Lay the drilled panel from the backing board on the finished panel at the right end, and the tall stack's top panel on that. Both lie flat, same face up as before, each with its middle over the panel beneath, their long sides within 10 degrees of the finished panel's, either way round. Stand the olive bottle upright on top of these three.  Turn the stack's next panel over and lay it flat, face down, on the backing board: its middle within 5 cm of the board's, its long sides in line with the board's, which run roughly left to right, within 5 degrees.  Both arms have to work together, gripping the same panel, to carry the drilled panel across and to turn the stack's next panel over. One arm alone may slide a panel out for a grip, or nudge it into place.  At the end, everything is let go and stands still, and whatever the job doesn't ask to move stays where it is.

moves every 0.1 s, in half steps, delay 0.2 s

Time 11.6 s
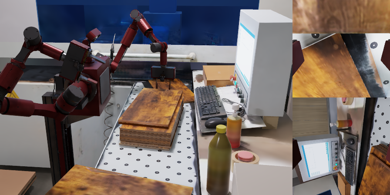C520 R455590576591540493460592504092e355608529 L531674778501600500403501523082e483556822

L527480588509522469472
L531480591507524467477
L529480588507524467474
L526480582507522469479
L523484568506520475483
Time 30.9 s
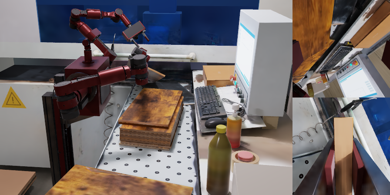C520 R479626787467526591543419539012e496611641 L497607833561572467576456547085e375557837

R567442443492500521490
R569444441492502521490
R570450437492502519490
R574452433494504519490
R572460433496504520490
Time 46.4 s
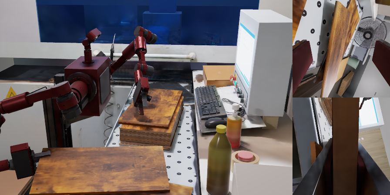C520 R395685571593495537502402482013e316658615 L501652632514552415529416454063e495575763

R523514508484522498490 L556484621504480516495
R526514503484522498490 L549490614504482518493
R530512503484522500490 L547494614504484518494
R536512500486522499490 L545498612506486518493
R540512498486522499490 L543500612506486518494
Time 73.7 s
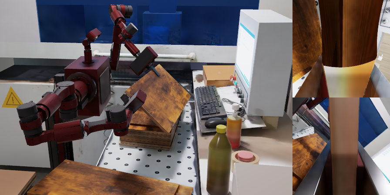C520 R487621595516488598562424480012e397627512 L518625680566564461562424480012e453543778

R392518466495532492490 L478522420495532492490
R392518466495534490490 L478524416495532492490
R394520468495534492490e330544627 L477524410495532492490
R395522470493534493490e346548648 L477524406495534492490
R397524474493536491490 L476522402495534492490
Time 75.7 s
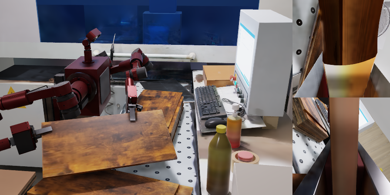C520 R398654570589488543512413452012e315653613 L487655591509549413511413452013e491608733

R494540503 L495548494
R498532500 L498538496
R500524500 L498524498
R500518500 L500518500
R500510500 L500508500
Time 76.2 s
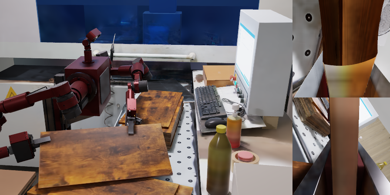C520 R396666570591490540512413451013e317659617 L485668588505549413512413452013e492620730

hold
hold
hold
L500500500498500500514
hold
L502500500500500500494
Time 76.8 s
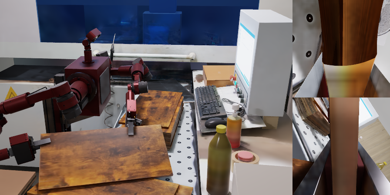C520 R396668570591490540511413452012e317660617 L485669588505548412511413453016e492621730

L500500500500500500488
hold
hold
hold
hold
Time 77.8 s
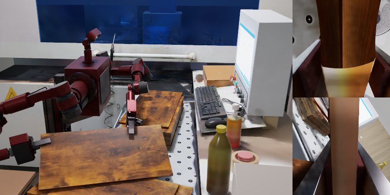C520 R396668570591490540511413452012e317660617 L485669588505548412510412453037e492621730

hold
L500500500500500500517
L500500500500500500517
R496506500494502499490 L501490510500500500508
R494514501490502497490 L502480520
R490520501483504496490 L508462537500500500507
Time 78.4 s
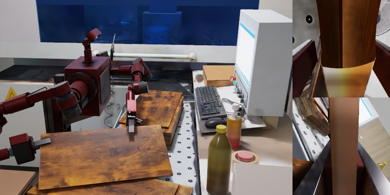C520 R396668571591490540511412453012e317661617 L485669589505548412510412453055e492619731

R488524501479506494490 L509450547500500500506
R488526501477506494490 L514442559498496502507
R488524501475506494490 L514444565499492508505
R490524503475508494490 L518458559497486514500
R492524505477510494490 L521470548494480523500
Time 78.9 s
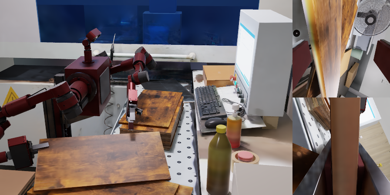C520 R393674571592493538507406467013e320667620 L486658600505548412515413453068e495603739

R495520509480514496490 L523476546493474527500
R497520510482516498490 L527480550493470533500
R499518512484518500490 L530476561492464539500e411406511
R501516512486520499490 L533472569489456549500
R503514512488522499490 L539470575489452555500
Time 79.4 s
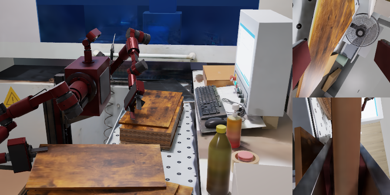C520 R391680572596497527502401483014e324672630 L491652615512545412548419466068e481575746

R505514512488522499490 L538472577490452557500
R511514511488520499490 L536472577487452555500e477452549
R515514509488520501490 L533472575489454553500
R517514504490522501490 L532474581491452553500
R518514504492524499490 L533474589491448553500
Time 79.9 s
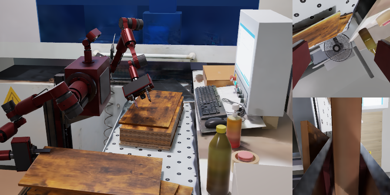C520 R393685575600499509500400492015e331674645 L500645635526547416590456504068e470559756

R522514502492522499490 L536470597493446551500
R524512502492522501490 L534470603497444549500
R518510502494518501490 L533470609498442546500
R514508501494516501490 L531470616500442546500
R508510501496508500490 L532470619502440546500
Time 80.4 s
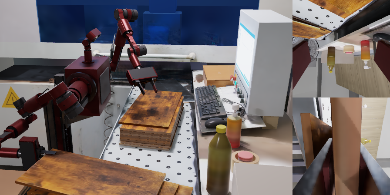C520 R399689576599500488500400498015e340675659 L509639661540560430585504552068e461548772

R502514502 L532468619502442546500
R500522500500500500490 L530468620502442546500
R500528500 L530468618502440544500
R500524500502500502490 L527470616502442544500
R500516502 L527474614502444544500
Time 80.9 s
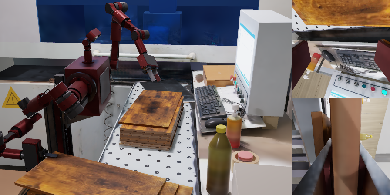C520 R400693576598500482500400500013e344676664 L518632694541580457535530589068e447540784

R500508502 L524476600502450540500
L523480592503454536500
L528488598503448536500
L531494608504442538500
L535508611506438538500
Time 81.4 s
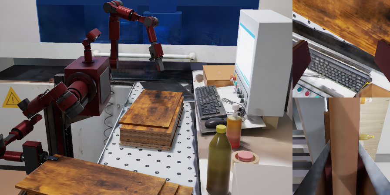C520 R400696576598500482500400500012e345677663 L525626722524594476475530592068e446539785

L539520613506434538500
L543536608507432533500
L542546602509432529500
L539548595508438525500
L538548585508444523500
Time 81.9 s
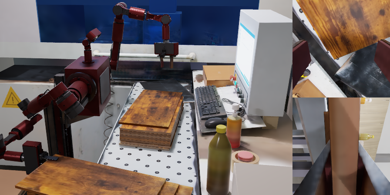C520 R400696576598500482500400500012e345677663 L535631752502599489419508559068e460543782

L530540563508456517500
L523532550505466514500
L513522535503478510500
L508510519503486506500
L505506510502494504500
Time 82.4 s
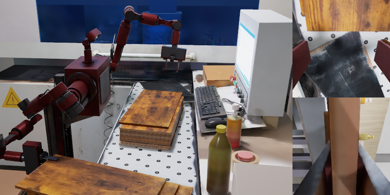C520 R400696576598500482500400500012e345677663 L544641771488599493402490519068e475550780

hold
hold
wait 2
L488514501495492509500e511504507
L458548506481472532500e541520526
L425580509466448560500e581544548
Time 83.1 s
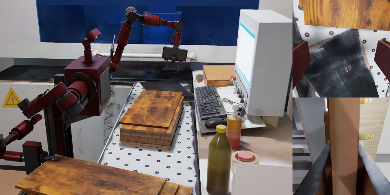C520 R400696576598500482500400500012e345677663 L544643772485599493402486513068e480553781

L408588507456428581500e607568566
L418574502449416591500e618592579
L444556505447408594500e617614587
L478540518450408589500e601622587
L507530533459416574500e578616579
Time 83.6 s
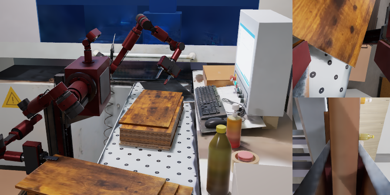C520 R400696576598500482500400500012e345677663 L525661774450562439436427478068e502568795

L518528540469432555500e552596563
L513520531483460532500e530560539
L505510514495486511500e510524515
hold
hold
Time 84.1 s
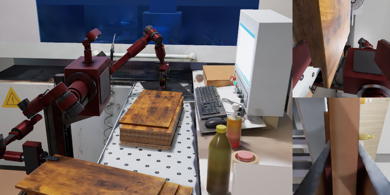C520 R400696576598500482500400500012e345677663 L525668781477518404496402482068e518592812

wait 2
R500500500500500500514 L500506496496500500500
L497514492492500503500
R498500500498500500510 L496530484486500503500
R496500500 L496542476480500504500
R480500502500500500506 L491542467482500506486
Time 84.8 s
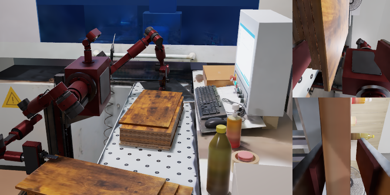C520 R400696576598500482500400499028e344677663 L525670779477514404497401486068e519595813

R464500505500500500505 L488538457484500506486
R449498509498500500510 L489522453490500503484
R439498512498498500509 L489510453498500500487
R452486505500490500512 L492502463500500500491
R472472497500482500510 L494502477500500500494
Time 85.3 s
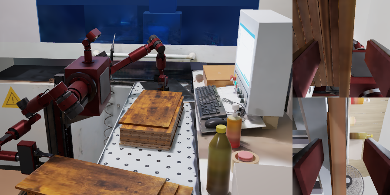C520 R392696577598500483500400499043e342676661 L523678770478500403501400500046e524608813

R497452486498470500516 L497502490500500500473
R514434479498460500514 L500500498500500500474
R526422475502448502519 L500500500500500500478
R532412475502438504516 L500500500500500500484
R540422480511438509513 L500492498502500500489
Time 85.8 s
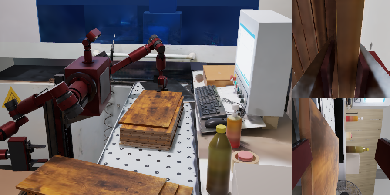C520 R388684575600500509500400498073e330672643 L522678765478500403500400500014e524607809

R549436487517440514509 L500484496504500500489
R554454497522444522500 L501464488508500497489
R556470501527448528500 L502446482512500497490
R557476505529450529500 L502434476514500497490
R557476505529450529500 L501428472516500496490
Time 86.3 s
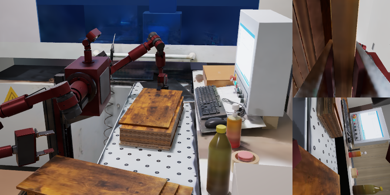C520 R400667571580505559517403485092e317661601 L522673763478504403499400496013e521600805

R559476504529450529500 L504438459514500497490
R559476504529452529500 L505446447512500497490
R555476503529454527500 L506468433508498497490
R553478503529456525500 L507488425
R563480506529458533500e603454363 L507496427504498498490
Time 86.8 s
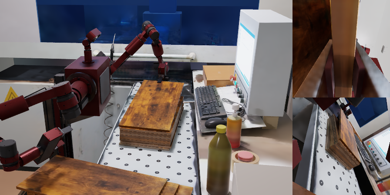C520 R415660573544501590552419475092e327648559 L523657752479517404497401484013e512581791

R571482507528462541500e618446372 L506498435
R579488508527472548500 L504498455
R588496512523480554500 L503498474
R590502513518488559500 L501500488
R590506515514492561500
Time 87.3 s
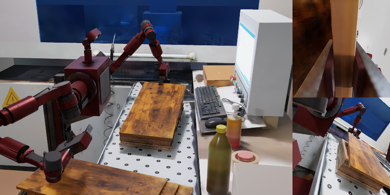C520 R434655574517485597585452478092e353637527 L524656736480519404496402482013e507578778

R590506515514494561500
R590506515514496561500
R590508515514496561500
R592508515516494561500
R590508515514494561500
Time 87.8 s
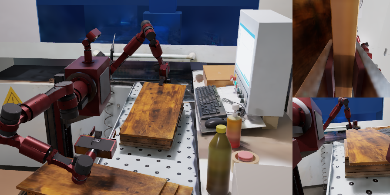C520 R459656578521481596597512481092e378628515 L524656736480519404496402482012e507578777

R590508515514496561500
R590506515514496559500
R592508515514496561500
R592506515514496561500
R590506515514496559500
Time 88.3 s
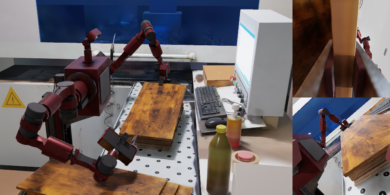C520 R483658581528482594573568491092e399625510 L524656736480519404496402482012e507578777

R590512519514496559500
R590516521512496559500
R584534532505502550500
R573550543500506540500
R556546537499504530500
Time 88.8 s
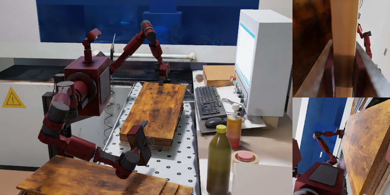C520 R508662586534489593524597503092e419625510 L524656736480519404496402482012e507578777

R541538530496504520500
R526528522497504514500
R515518513499502508500
R509508505
hold
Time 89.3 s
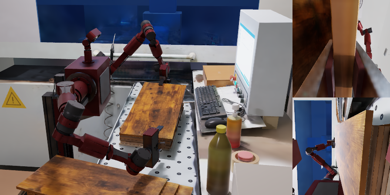C520 R521672594540499592502600501092e430625512 L524656736480519404496402482012e507578777

hold
hold
R503500508
R504500516
R509500533
R515500549500502500500
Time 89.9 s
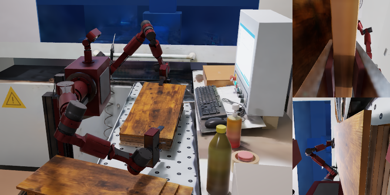C520 R521672595540499592500600501092e432625512 L524656736480519404496402482012e507578777

R517500551
R515500547
R512500543500502498500
R512500541
R508492525500500500492 L500498500
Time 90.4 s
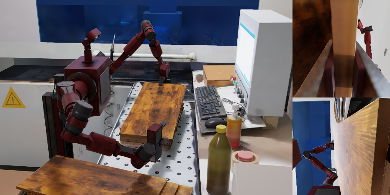C520 R525673607541499591500600501092e437625514 L524656736480519404496402482012e507578777

R503484512500500500492 L500496500496500500490
R500470500500500500476 L500494500492500501490
R499458494500500500477 L502492500488500503490
R499452492502500498470 L500490500486500505490
R499452494502500498475 L498490500488500505490
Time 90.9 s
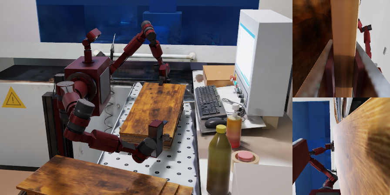C520 R526669612542500591500600500070e439624514 L524656735480516403495401485012e508579778

R500450496502500500470 L500490500488500505490
R500452496502500500475 L500492500488500505490
R500464498502500500481e494472503 L500494500492500503490
R500474500500500498486e500472504 L500494500494500503490
R500484502500500498482
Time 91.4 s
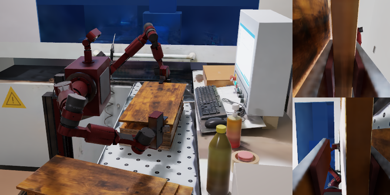C520 R526658610542499591500600502023e434619513 L524654735480505402498400496012e511582782

R500494500500500500484
R502498498500500500489
R500498500500500500489
R500500500500500500489
hold
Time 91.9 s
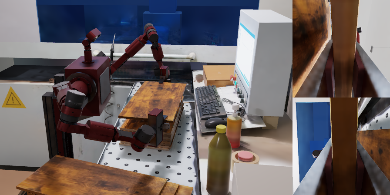C520 R526655610542498591501600501013e434616514 L524653735480502402499400498012e511583783

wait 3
R500490500500500496490 L500496500500500496490
R500482502499500494490 L500490500497500492490
R500462504496500482490 L500482504494500482490
R497444508493500473490 L501476508493500473490
R495428515490502463490 L501474514490500463490
R492418521488500455490 L502474520488500455490
R488422525487500453490e488488501 L502480524487500453490
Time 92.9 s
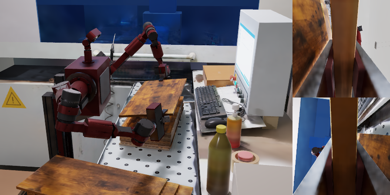C520 R526645611542495591518598497012e431615513 L525649737480502402482402502013e510580785

R485426528487500451490 L504484524487500451490
R479428532487500451490 L505488526485500451490
R477436532487500451490 L505490526485500451490
R475442535487500451490 L507492525487498451490
R471446537487498451490 L507492527487498451490
